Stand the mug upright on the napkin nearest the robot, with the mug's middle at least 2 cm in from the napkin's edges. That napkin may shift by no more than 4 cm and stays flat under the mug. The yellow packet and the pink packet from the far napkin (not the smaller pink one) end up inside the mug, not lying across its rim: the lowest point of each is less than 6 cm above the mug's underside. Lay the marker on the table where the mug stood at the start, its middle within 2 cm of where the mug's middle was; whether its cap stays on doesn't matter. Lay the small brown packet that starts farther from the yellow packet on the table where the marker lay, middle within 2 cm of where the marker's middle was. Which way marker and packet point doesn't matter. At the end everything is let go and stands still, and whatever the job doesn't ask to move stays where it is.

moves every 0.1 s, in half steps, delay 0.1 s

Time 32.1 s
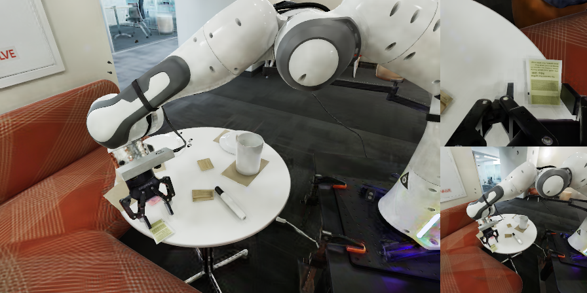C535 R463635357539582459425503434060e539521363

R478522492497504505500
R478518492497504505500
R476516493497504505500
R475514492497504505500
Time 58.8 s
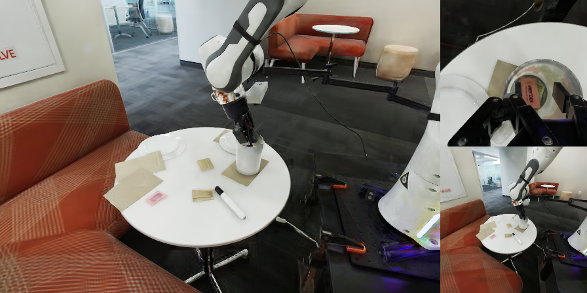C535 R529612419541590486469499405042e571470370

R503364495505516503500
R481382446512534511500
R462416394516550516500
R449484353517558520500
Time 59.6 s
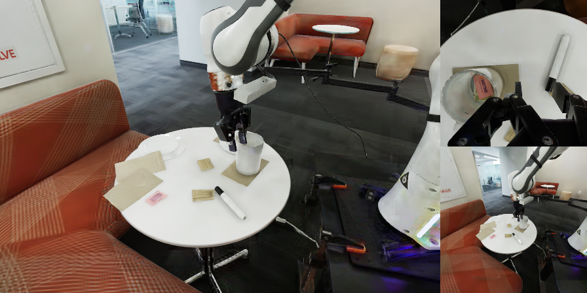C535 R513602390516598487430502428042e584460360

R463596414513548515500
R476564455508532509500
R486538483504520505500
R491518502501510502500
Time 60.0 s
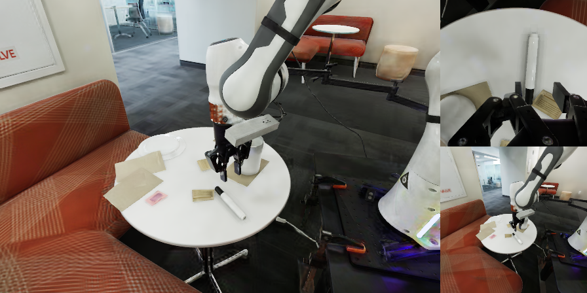C535 R510613378507599490418500442042e579462356

R494510508500506500500
R495508507
R495508507
R495508507
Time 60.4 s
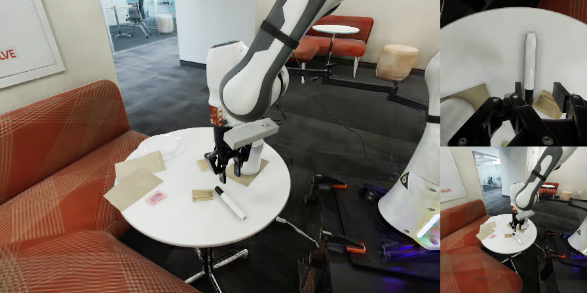C535 R509613378506599490417500444042e579462356

R495508507
R495506507
R494504505
R494502502
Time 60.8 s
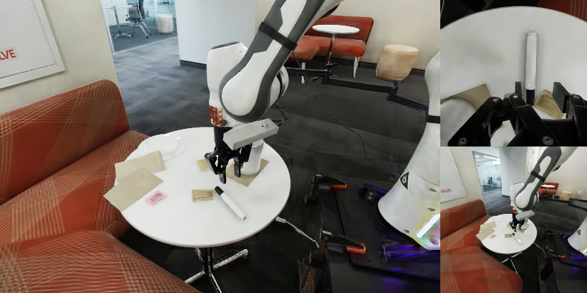C535 R509614379507599490416500445042e578463356

R496502501
hold
hold
hold
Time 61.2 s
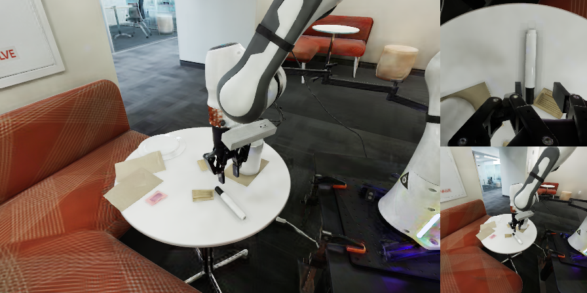C535 R509615379507599490416500445042e577463356

R503498497
R503498497
R503498497
R503498497
R503498497
R503498497
R505528491
R509560485
R510588484
R509606485
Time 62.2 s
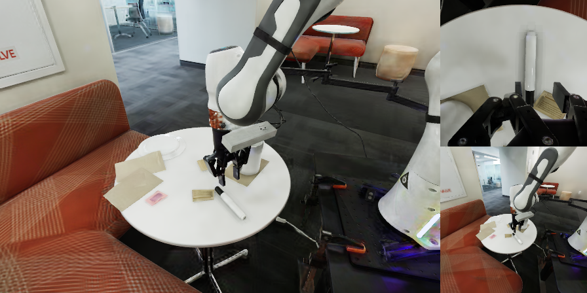C535 R509619378507599489416500445042e574465356

R505600491
R499586498
R493564504
R487546506
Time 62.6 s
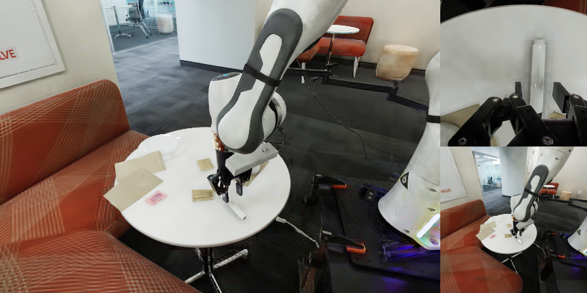C535 R512632376508599490417501445042e566471356

R487528506
R485516504
R487508503
R488504502
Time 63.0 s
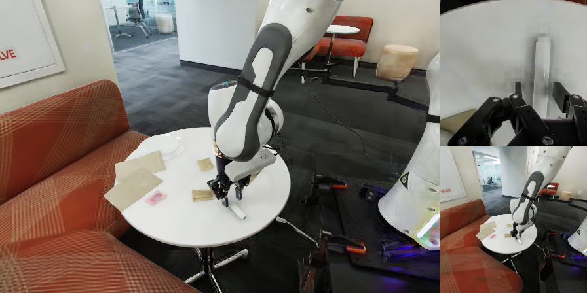C535 R511635376508599490417501445042e563474357

R490504500
R492504499
R493506501
R496504501
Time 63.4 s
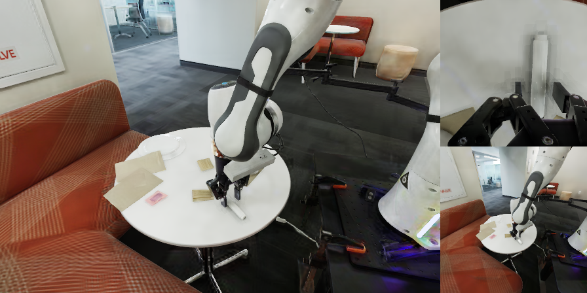C535 R510635376507599490417500445042e563474358

R498504501
hold
hold
hold
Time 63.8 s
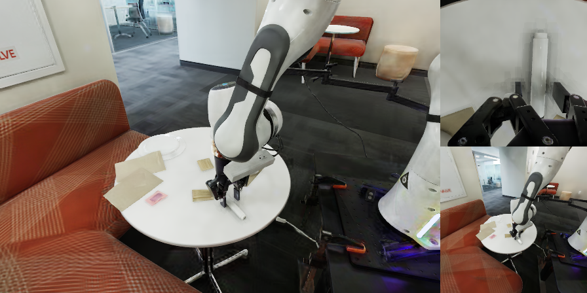C535 R510636376507599490417500445042e562475358

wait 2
R500498500500502500460
R500498500500502500460
R500498500500500500461
R500500500500500500470
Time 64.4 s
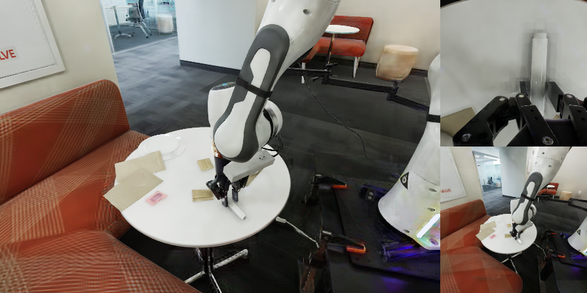C535 R510636376507599490417500445022e562475358

R500498500500500500479
R500498500500500500483
R500480500500500500483
R500460500500500500483
R481432518
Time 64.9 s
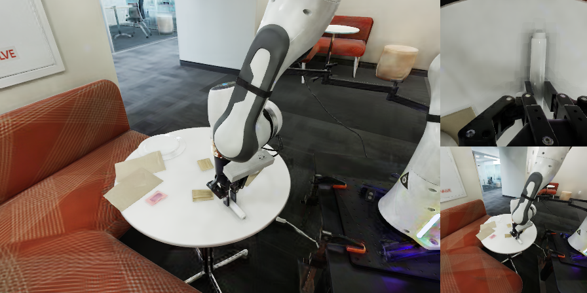C535 R509635376506599490417499445018e563474358

R467408535
R435416569
R410436595
R393464612501502494490
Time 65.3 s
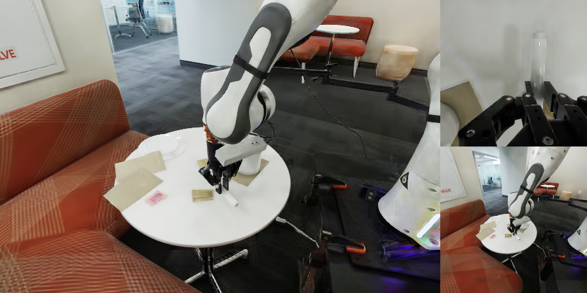C535 R500624384504599489417497445017e565472360

R384490624501502492490
R387514624502500490490
R389528620502498490490
R413550595502496490490
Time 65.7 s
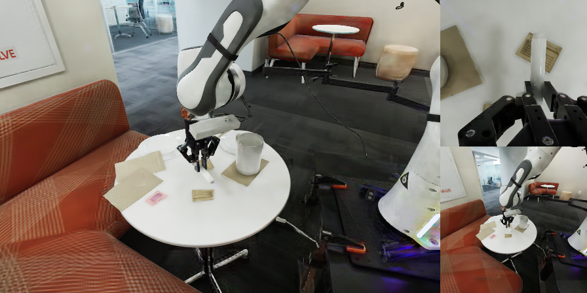C535 R483621401503599489416496447017e560479365

R432564574502496490490
R459568547504496492490
R475564529502496493490
R487550516502496493490
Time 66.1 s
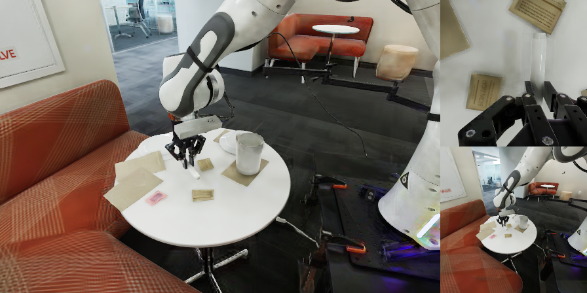C535 R475630409505599489416498446017e553490369

R492536509501496494490
R494524508
R495518507
R495510507
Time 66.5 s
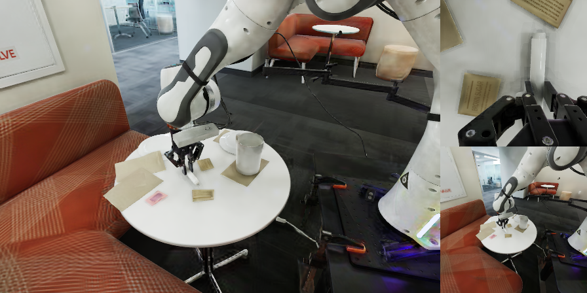C535 R474635409506599490416499446017e550494370

R498504507
R498500507
R499498506
R501500504
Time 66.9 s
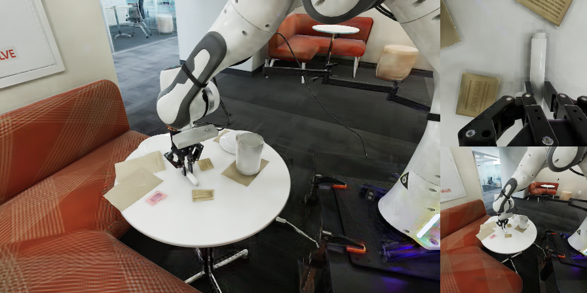C535 R474636410506599490416499445017e549495370

R501500504
hold
hold
hold
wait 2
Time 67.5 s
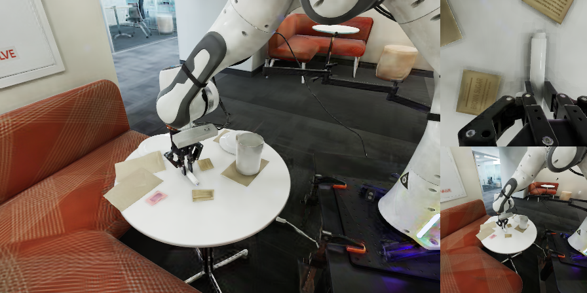C535 R474636410507599490417500444017e549496371

R500500497500502500516
R500500497500502500516
R500500500500502500516
R500500500500502500509
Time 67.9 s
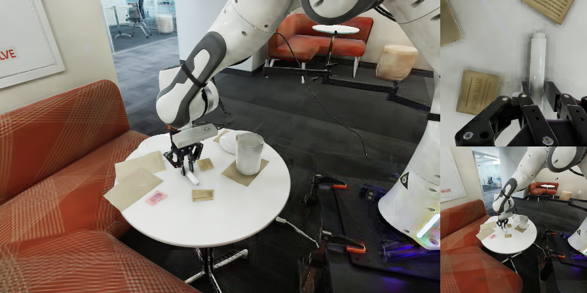C535 R474636410507599490417500444033e549496371

hold
hold
hold
R500484500500502500533
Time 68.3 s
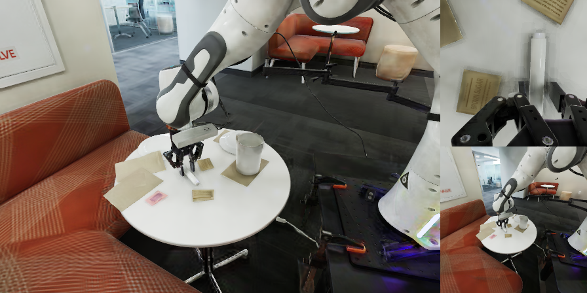C535 R474636410507599490417500445034e549496371

R500468500500502500533
R516444513500510500529
R530422527500516500521
R566424557500526500513
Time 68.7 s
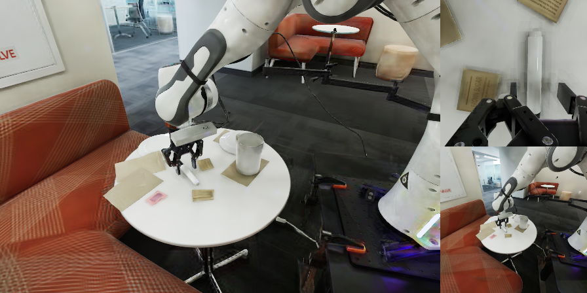C535 R473632412506599489415500448061e551494371

R596434579500532500505
R604452575499530498500
R595466559497526500500
R564478525497518500500
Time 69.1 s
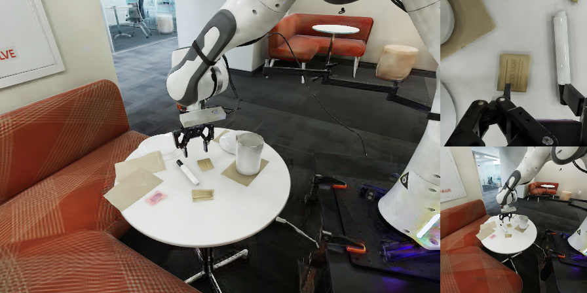C535 R484625426506599490408501461066e555488374

R537484498498510501500
R519488482
R512488480
R510488481
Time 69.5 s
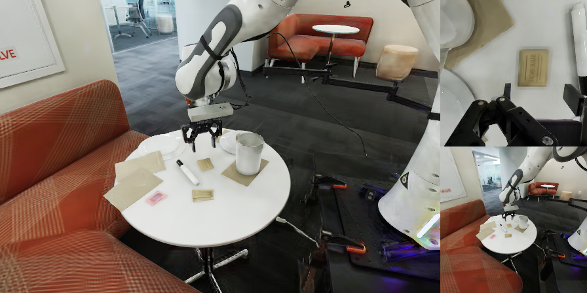C535 R488625428506599489407502464066e557486376

R510488484
R510488490
R507490496
R506494501
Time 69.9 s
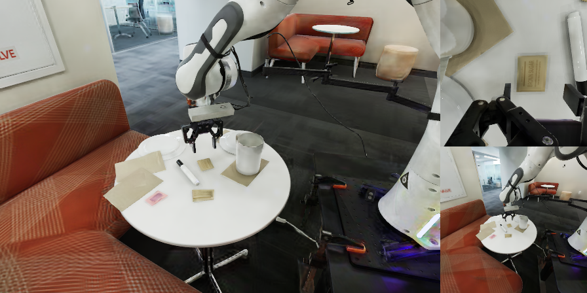C535 R489623425505599488406501465066e558485374

R503500503
R501504504
R498504504
R497504503
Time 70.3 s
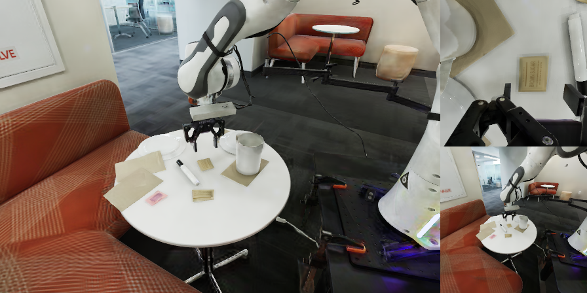C535 R489622425505599489406500465066e559483374

R497504503
R497504503
R497504503
R497504503
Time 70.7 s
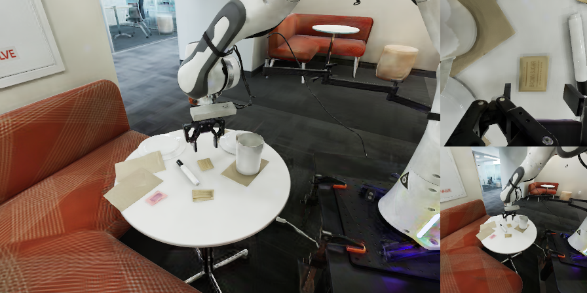C535 R489622425504599489406500465066e558484374

R497504503
R498526494
R500548484
R499564480
R501572479
R499564483
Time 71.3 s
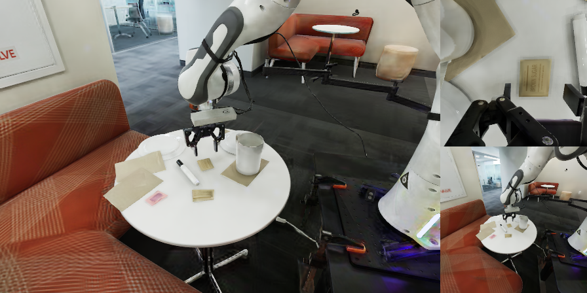C535 R490629424505599489406501465066e556486374

R498552488
R495536494
R492526496
R487520497
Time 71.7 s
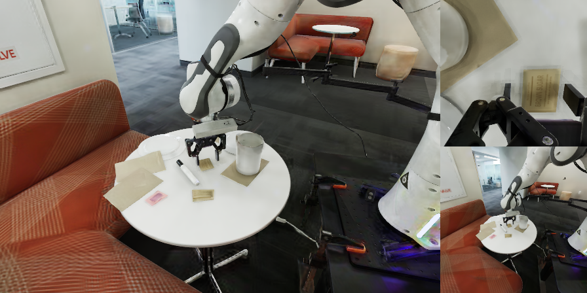C535 R491636423505599490406501465066e554490374

R487516497
R486512499
R486510499
R486508499
